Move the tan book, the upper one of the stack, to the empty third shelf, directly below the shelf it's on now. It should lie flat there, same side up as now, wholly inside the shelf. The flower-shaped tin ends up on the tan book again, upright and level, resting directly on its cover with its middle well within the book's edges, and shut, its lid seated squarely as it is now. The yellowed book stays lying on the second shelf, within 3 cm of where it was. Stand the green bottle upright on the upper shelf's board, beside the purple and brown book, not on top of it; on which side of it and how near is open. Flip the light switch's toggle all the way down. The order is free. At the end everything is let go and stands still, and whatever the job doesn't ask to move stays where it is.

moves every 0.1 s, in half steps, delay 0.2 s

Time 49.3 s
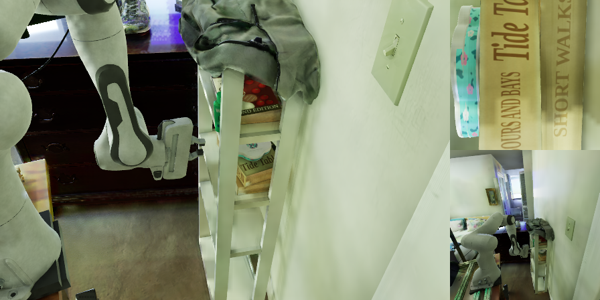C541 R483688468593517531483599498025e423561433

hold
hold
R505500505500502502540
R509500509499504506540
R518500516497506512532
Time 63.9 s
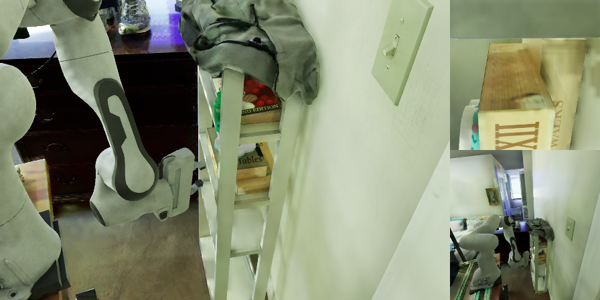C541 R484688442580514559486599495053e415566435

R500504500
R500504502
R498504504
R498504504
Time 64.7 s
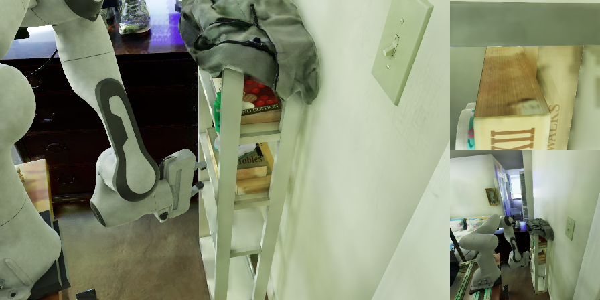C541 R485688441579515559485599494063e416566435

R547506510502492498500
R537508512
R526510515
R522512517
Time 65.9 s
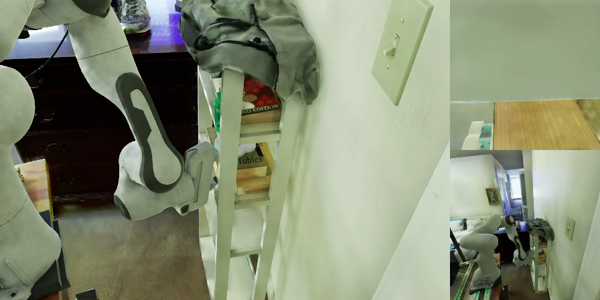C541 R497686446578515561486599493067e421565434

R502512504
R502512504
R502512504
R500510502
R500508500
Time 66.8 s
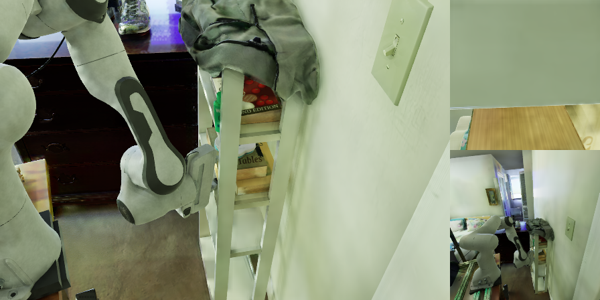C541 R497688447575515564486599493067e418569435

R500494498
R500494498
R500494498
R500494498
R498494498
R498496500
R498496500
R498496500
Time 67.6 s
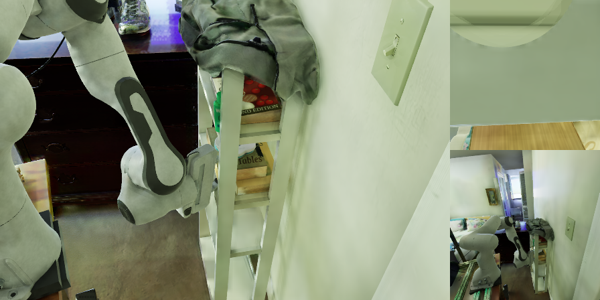C541 R497688447576514564487599494067e418569435

R498496502500502500460
R498496502500502500460
R496498500500502500460
R498496500500502500460
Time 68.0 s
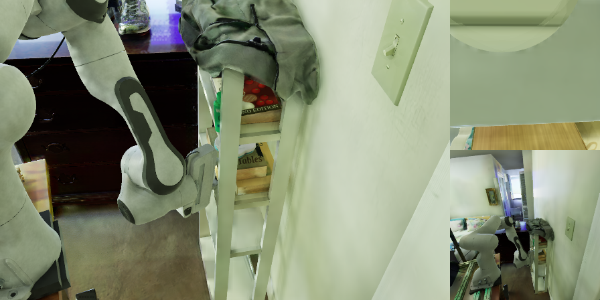C541 R497688447576514563487599494047e418569435

R500496500500500500460
R500496500500500500460
hold
hold
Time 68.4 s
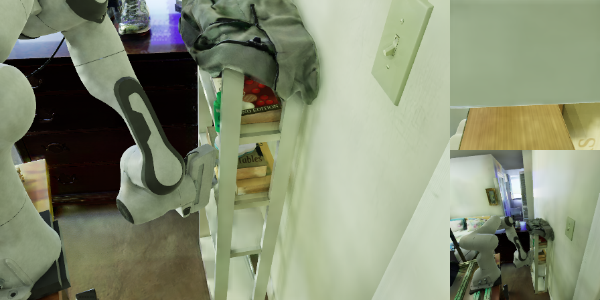C541 R497688447576514563486599495042e418569435

R494490497503500492490
R487482494506500483490
R475478493509500477490
R465478492509500473490
R448488494507502477490
R438494499506500481490
R415500504506500485490
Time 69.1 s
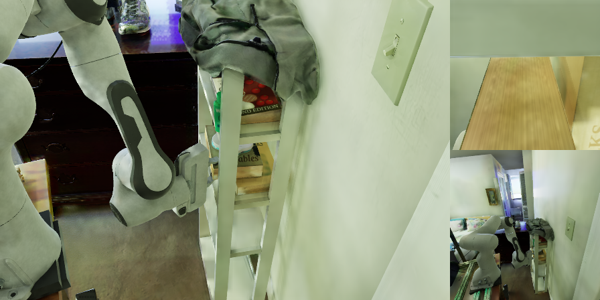C541 R493686446579506562494600499040e417569435

R399502506508500485490
R399502506508500485490
R403502505508500487490
R427502502506498487490
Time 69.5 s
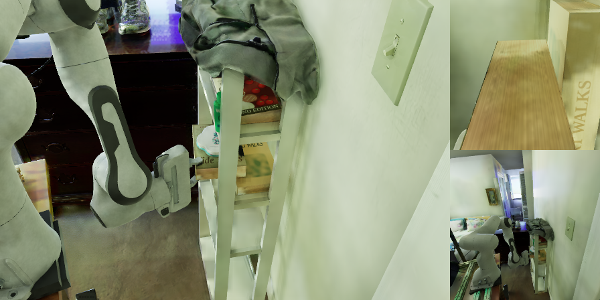C541 R481686446581501559498600502040e412570435

R450500498505498489490
R476500497503498488490
R495498495503498488490
R503498494503496488490
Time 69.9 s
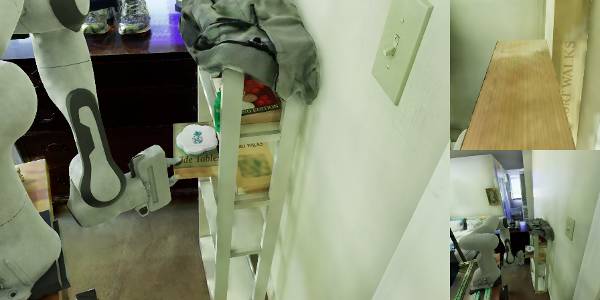C541 R468687447582498558499600504040e407570436

R504498496503496490490
R504500496503496490490
R502500496503496490490
R502502496503496492490
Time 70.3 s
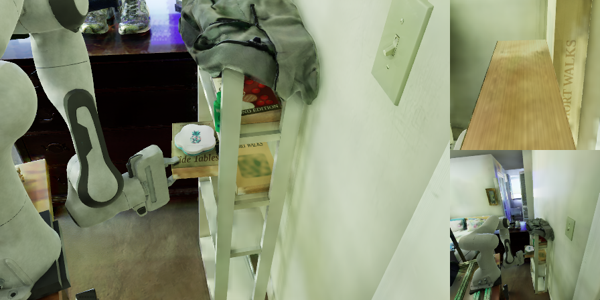C541 R467686447582497557500600504040e407570436

R502506498503496494490
R502506502
R501504506
R501502506
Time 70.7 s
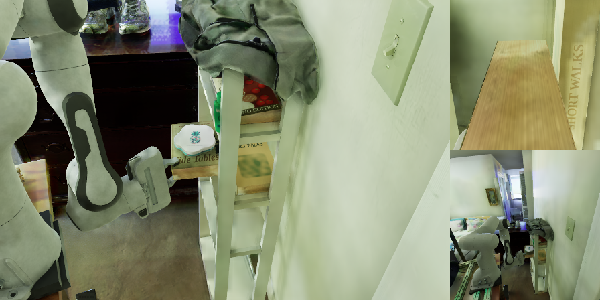C541 R468686446581494558504600504040e406572436

hold
hold
R502498496
R502498496
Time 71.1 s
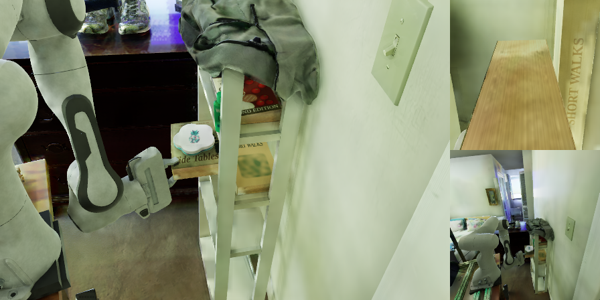C541 R468687447580493559505600505040e404574435

hold
hold
hold
R488508499500494500490
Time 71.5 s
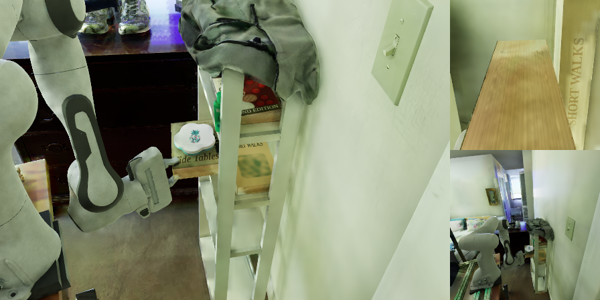C541 R468686447581493559505600506040e404574435

R476518501502488498490
R453532507504476496490
R432546512507464495490
R423558517507460495490
R421568519505460495490
R438574515500472498490
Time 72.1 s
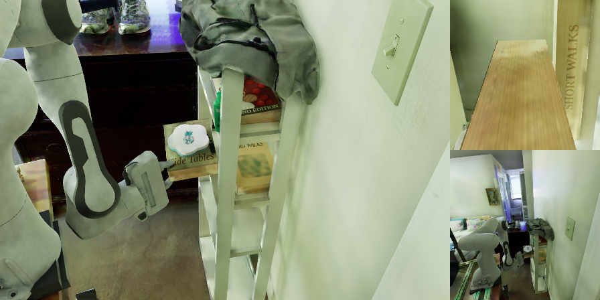C541 R463689447575490565506599509040e401578435

R454578511498484502490
R469590506491500507490
R479600504487510509490
R488620497479516512490
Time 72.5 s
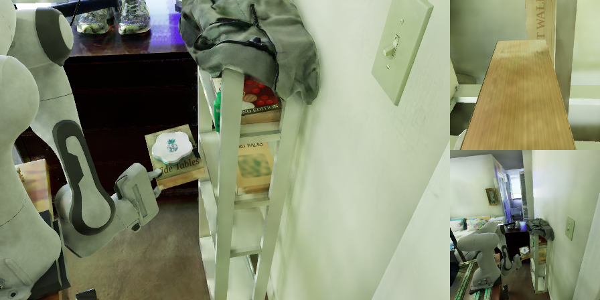C541 R454698447567489573505599510040e395589432

R497634492472520513490
R514632487472518513490
R528624485472512513490
R551602496477508511490
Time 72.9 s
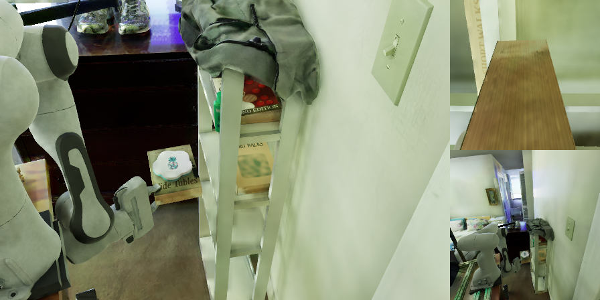C541 R452713445573500569498600501040e397596431

R568584506479504510490
R592564521481504508490
R609554531483502506490e628514487
R615544533483502506490e645506483
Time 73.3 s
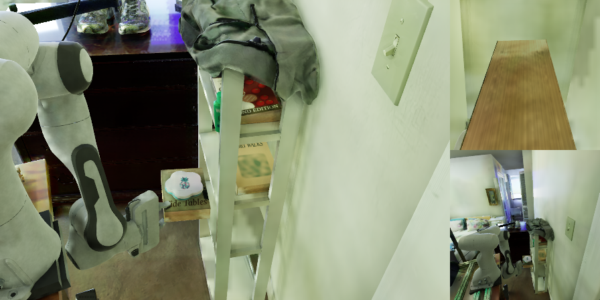C541 R460727442576512564491599492040e405603428

R621538530485504504490
R622532528487506505490
R611526531488502503490
R591524533488498503490
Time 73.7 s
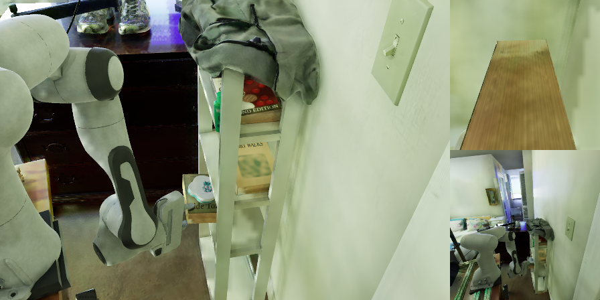C541 R477732445577518561487598487040e422604426

R573524533487496505490
R551524530487496505490
R533522526487494505490
R521522525490494503490
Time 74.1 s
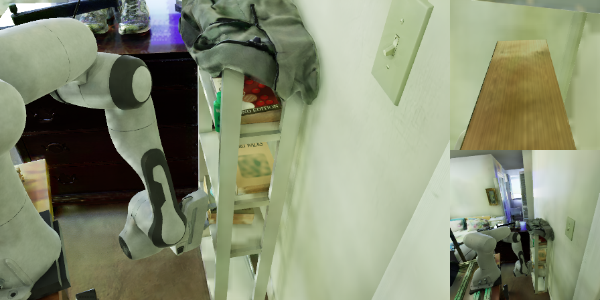C541 R492735447578523559483597484040e436604422

R516522522490494503490e563504463
R510516517492496501490e552504468
R513510514492498499490
R506506517494496497490
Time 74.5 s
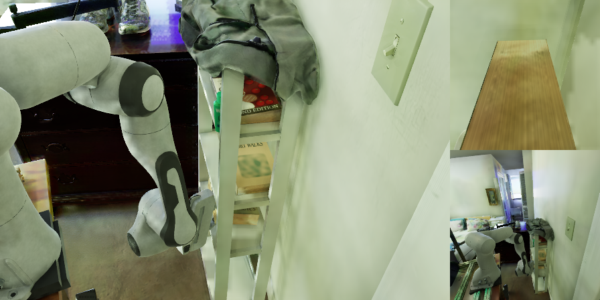C541 R495738449576527558481596481040e443604419

R498506520494492497490
R496504520494492497490e509502493
R500504518496494498490e507502493
R502502514496496498490
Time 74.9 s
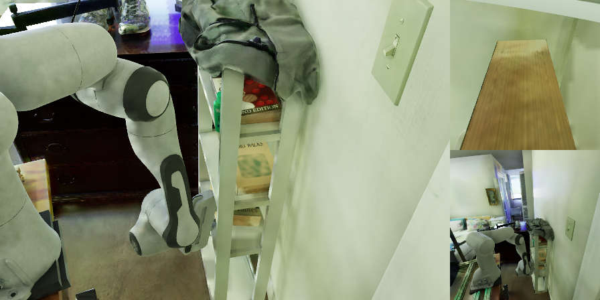C541 R496738449577528558480596480040e446604417

R503504508e504502496
R504502502e500502498
hold
hold
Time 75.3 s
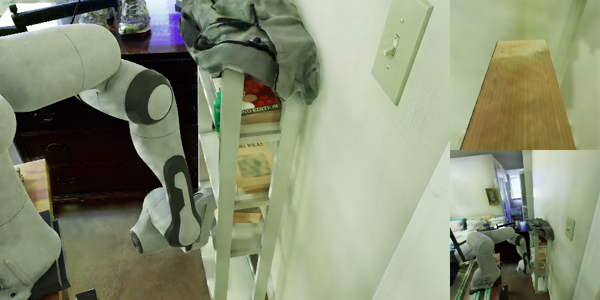C541 R497738451576528559482596478040e448604416

R496500502
hold
hold
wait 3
R502500496
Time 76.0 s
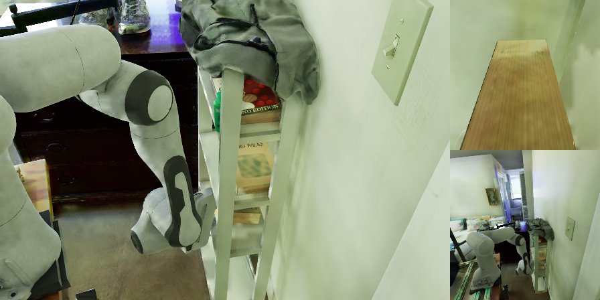C541 R496739451576528559482596477040e448604415

R503500494
R503500494e498500502
R498506496499502506509
R494512497497502510500
R494516497494502513500
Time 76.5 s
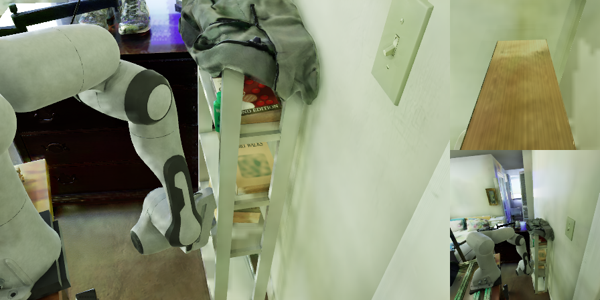C541 R496739451575529559482596477040e447605416

R493522495492502517500e482500512
R491528495490502519500e482500512
R489530495490502521500
R484530496488500521500
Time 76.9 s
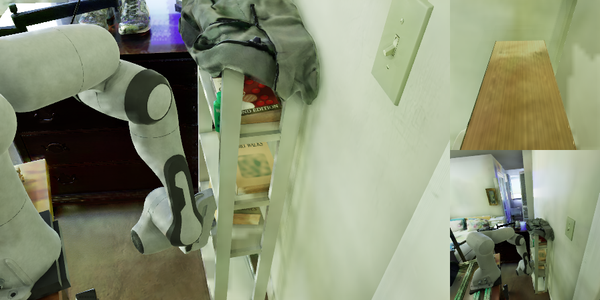C541 R496740451575531558479595477041e447605416

R485532494486502520509
R487532492483500522500e491500505
R487534490483500522500e493500505
R487530490483500522509
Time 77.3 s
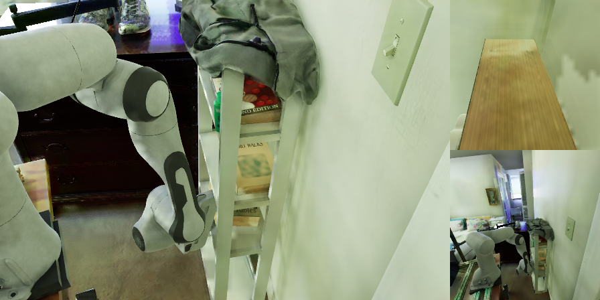C541 R496742451573537557472593475043e446604417

R485530490481500524500
R483526492482498520500e480498514
R485520492486498516509e480498514
R483516492487498511500
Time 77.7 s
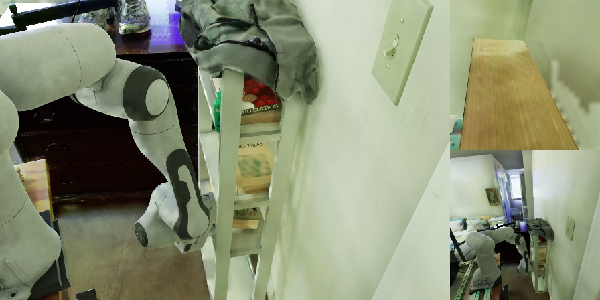C541 R496745450571544555465590473046e445604417

R481516494487498511500
R481516494487498509500
R483516492489498509500
R485514490489498507509
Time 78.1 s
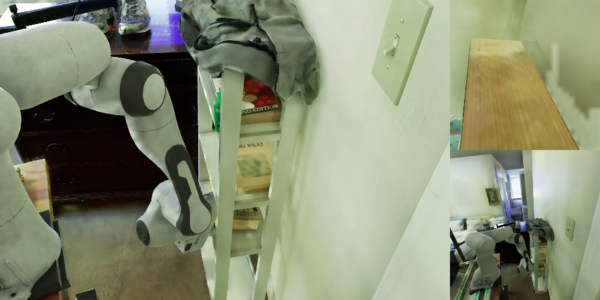C541 R496745450569547555463588471047e443604418

R487512490491498505500
R489510491494498503500
R493506491496498502509
R495506489
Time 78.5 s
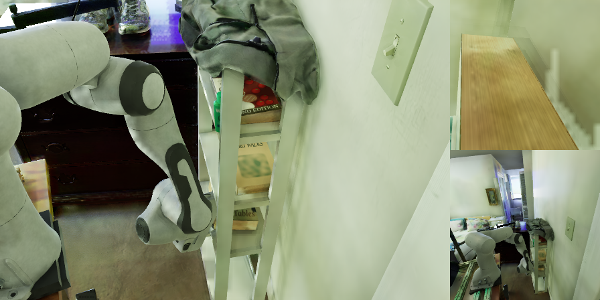C541 R495746450568550554460586469049e443604419

R495504491
R497502494
R499502494
R499502494
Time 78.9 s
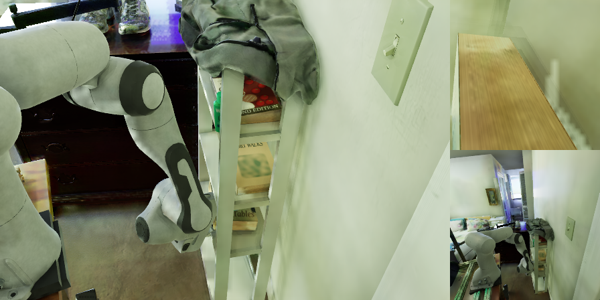C541 R494747450567552553460586468050e443604419

R499502494
R499500494
R499500494
R499500494
R498500496
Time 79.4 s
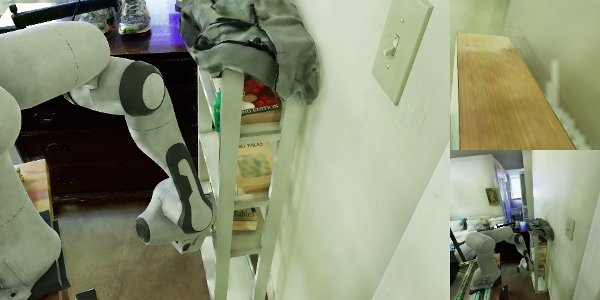C541 R494747450567552554460586467050e443604418

hold
hold
hold
hold
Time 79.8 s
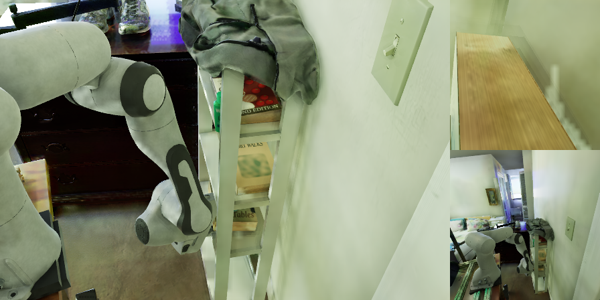C541 R494747449567552553460586467051e443604418

hold
R502498500500502500514
R502498500500502500509
R505494507
R500500500500500500500
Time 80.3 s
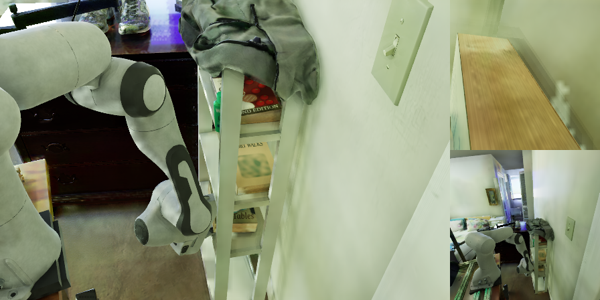C541 R493748448567553552460585466059e444604418

R500500500
R502498504
R502498504
R504494504
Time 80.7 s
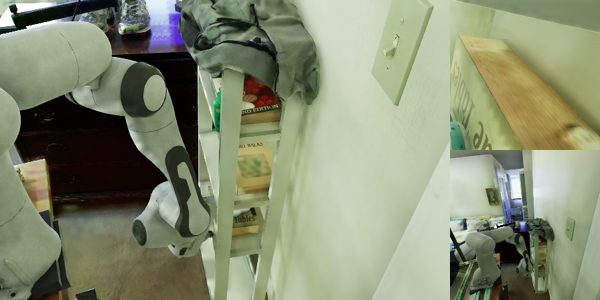C541 R492749446566554552459584464059e444604418

R504488504
R507486507e476494517
R514482518e470494519
R525478531506500499500
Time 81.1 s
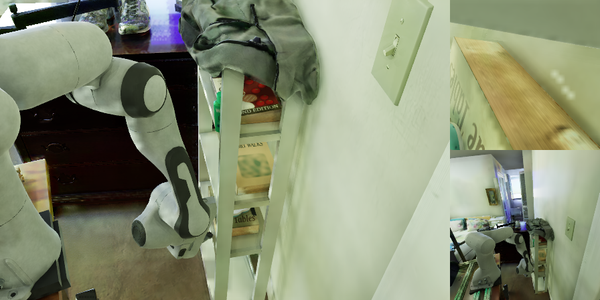C541 R491749445566555551459583463059e444604418

R530476540508502497500
R529476544510504497500
R531478546512504497500e476500513
R527480541512504499500
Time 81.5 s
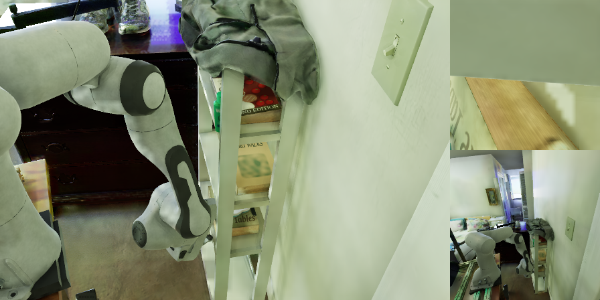C541 R492749444565557550459582460059e443604418

R524482539512504499500
R522482537512504497500
R520482537512504497500
R518482536512504497500
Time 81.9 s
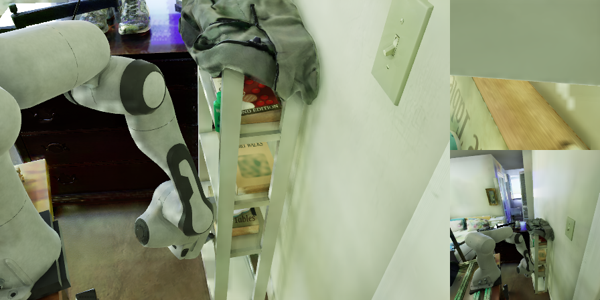C541 R493749445565557550459582459059e443604419

R518482536512504497500
R514486532510504499500
R507490523508502499500
R505496513
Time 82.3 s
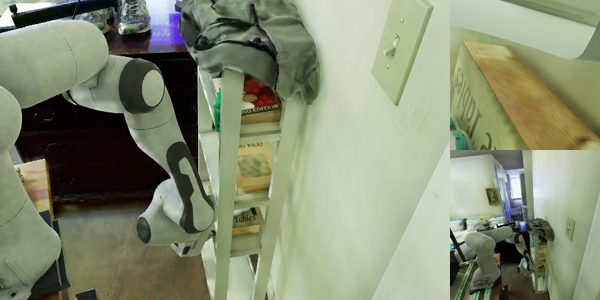C541 R494748447566556551459583462059e442604419

R504500500
R505502495
R503504492
R503504492
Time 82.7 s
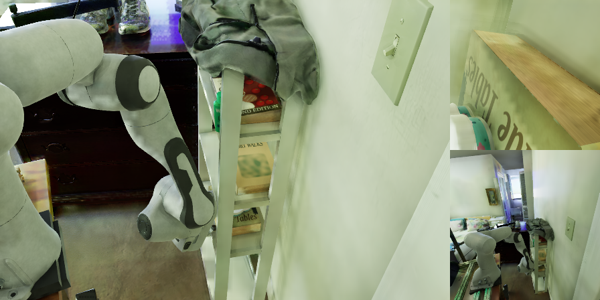C541 R495746450566554552459584464059e440604420

R503504492
R503504492
R503504492
R501504492
R501504494
R498504496
R496504496
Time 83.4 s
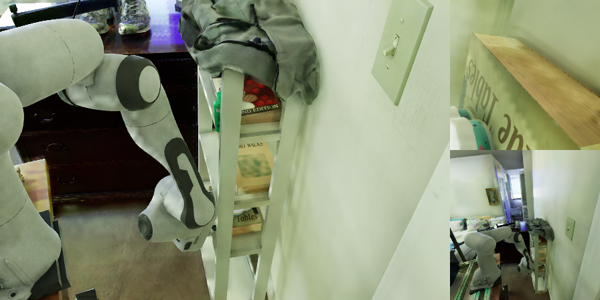C541 R495746450566554552459584465059e440604420

R496504498
R496504498
R482504486
R469502476
R450496462
R437486456e454476533
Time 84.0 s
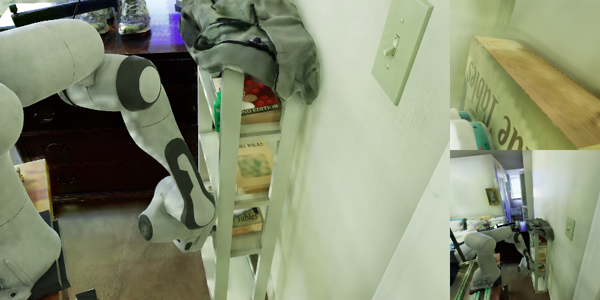C541 R495746449566553552460584465059e440604420

R424462465502502500500e440458545
R412442478
R403418503506502497500
R397396522511506493500
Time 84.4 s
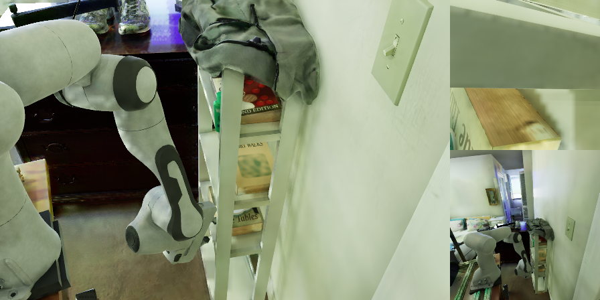C541 R488748440568553551459584465059e437604422

R395384536513510493500
R395380540513510493500
R411394534509508495500
R430408528506506497500
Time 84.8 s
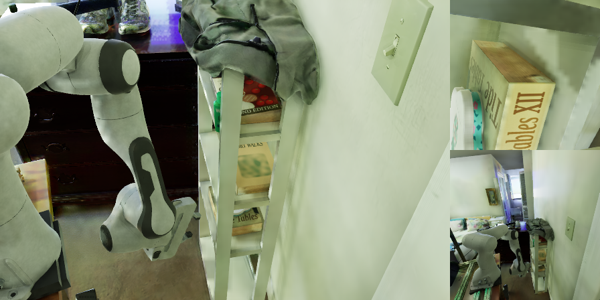C541 R474740441572547551462588471059e429598427

R458432519
R476450513
R487462511
R491468511
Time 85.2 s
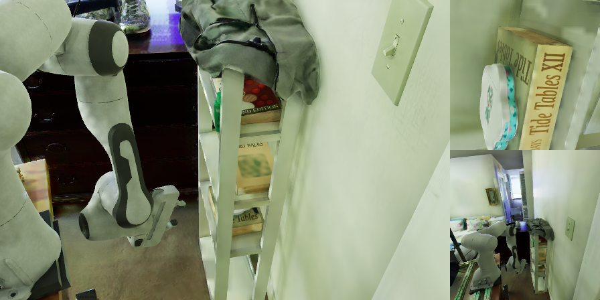C541 R465732444575544550463590476059e424590431

R490468513
R490470513
R489476511
R491486505
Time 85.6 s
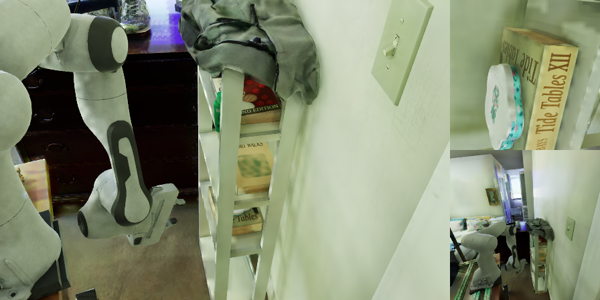C541 R465730444575544550463590477059e424588432

R494496501
R498504498
R500510498
R502510498
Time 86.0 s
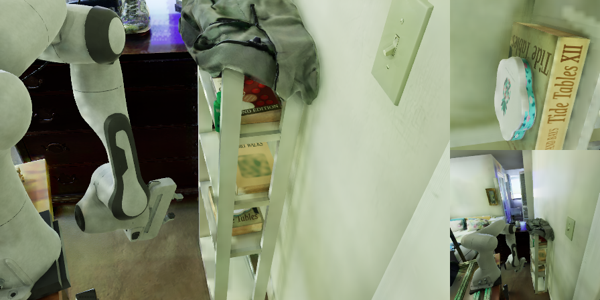C541 R463726445574544550463590476059e423585433

R504510500
R504510500
R504510500
R504510500
R504508500
R504508500
R504508500
R504506500
R504504500
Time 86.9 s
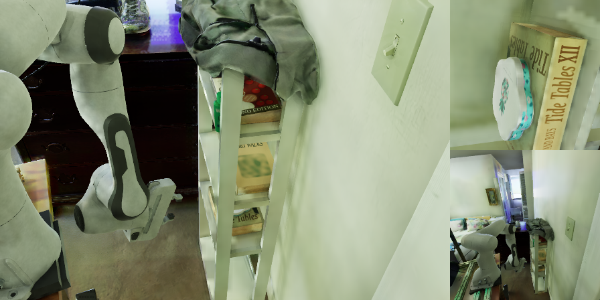C541 R463727445574544550463590476059e423585433

hold
hold
hold
hold
